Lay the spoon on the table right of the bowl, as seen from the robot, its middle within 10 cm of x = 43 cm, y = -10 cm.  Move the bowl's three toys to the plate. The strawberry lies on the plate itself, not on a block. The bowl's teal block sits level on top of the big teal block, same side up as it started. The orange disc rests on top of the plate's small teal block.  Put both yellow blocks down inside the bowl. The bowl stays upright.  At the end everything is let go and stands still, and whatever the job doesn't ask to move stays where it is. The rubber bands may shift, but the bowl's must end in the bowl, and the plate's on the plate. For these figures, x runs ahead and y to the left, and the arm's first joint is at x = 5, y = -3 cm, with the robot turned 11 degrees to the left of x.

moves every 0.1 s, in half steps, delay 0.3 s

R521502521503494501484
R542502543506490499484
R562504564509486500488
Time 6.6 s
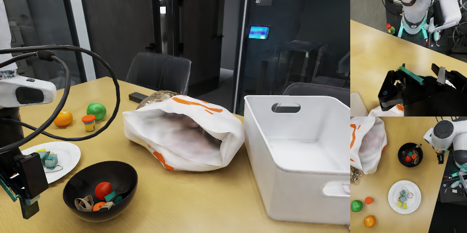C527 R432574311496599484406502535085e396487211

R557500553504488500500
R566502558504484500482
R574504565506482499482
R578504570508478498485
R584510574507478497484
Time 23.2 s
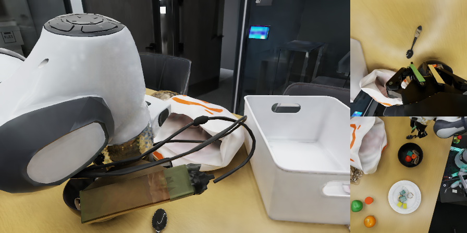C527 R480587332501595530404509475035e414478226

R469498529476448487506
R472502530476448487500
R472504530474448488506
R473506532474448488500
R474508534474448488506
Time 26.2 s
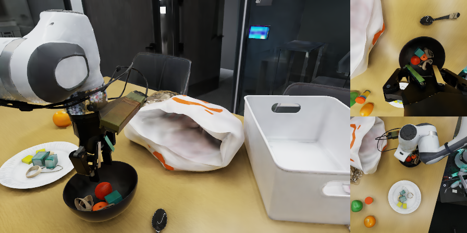C527 R453591354500600501476501403054e422473250

hold
hold
hold
hold
R497526499505494502500
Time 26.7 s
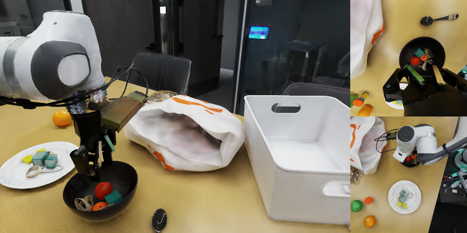C527 R453591355500600499476499403054e422473252

R493546499511486504500
R493558499512482503500
R496564502512486501500
R500560504509492500500
R502552508509496500500
R502544510509496500500
R502538510506498499500
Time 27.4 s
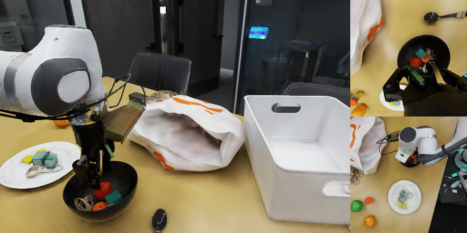C527 R452598354499600502483502402054e422473254

R502532508506498499500
R502530508506498499500
R500528504506498499500
R499528498
R499522498
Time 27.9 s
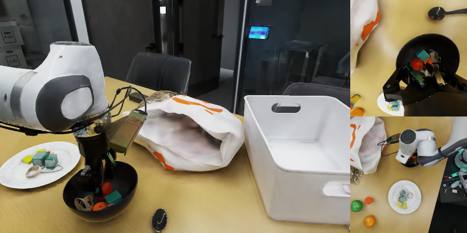C527 R452603355498600503483502401054e422473259

R497516499
R499512503
R499510503
R499508503
R499508503
